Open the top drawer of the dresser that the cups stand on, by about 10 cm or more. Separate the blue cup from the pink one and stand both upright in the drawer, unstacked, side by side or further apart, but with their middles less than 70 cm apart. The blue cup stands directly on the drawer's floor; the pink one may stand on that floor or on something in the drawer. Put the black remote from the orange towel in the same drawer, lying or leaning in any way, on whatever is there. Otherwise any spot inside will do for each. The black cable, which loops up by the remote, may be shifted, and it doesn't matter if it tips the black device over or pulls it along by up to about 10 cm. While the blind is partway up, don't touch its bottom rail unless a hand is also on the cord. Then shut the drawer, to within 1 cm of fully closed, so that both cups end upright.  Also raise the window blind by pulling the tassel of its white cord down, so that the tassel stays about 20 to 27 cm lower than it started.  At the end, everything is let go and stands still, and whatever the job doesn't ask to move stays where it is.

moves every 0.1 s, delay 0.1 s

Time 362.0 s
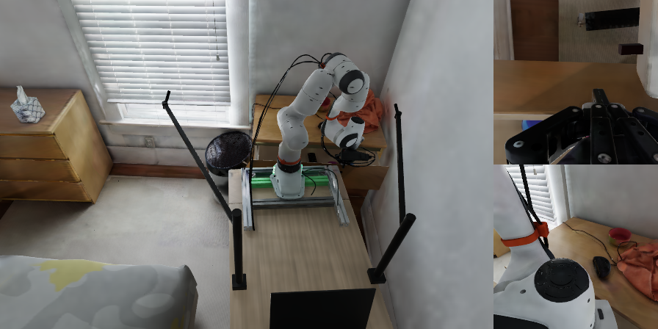C545 R643845595500600503400500505000e606679570

R507503556508502498500
R507503554508502498500
R507503553508502498500
R507503550507502499500
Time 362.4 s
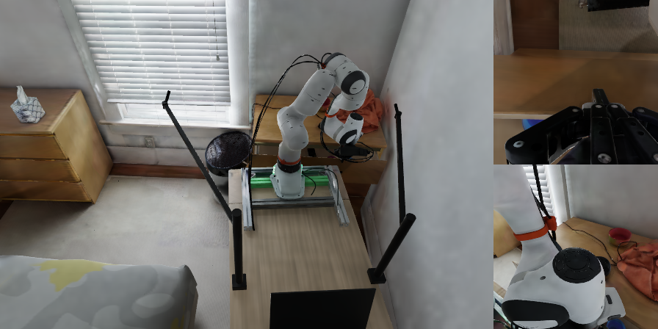C545 R644844607500600508400500504000e607681572

R507503548507502499500
R506503542506502499500
R506503537505503499500
R506503532504503499500
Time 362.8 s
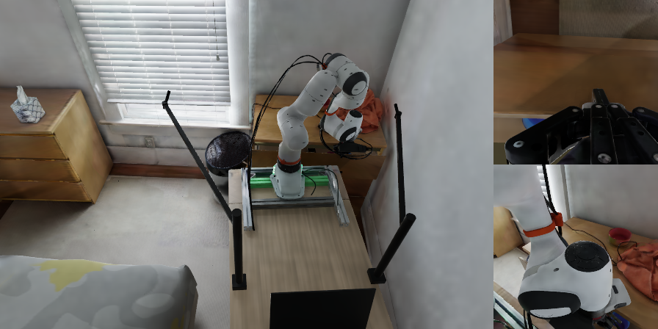C545 R645844617500599512400500504000e608683574

R506503529504503499500
R505502528504503499500
R505502528504503499500
R505502529504502499500
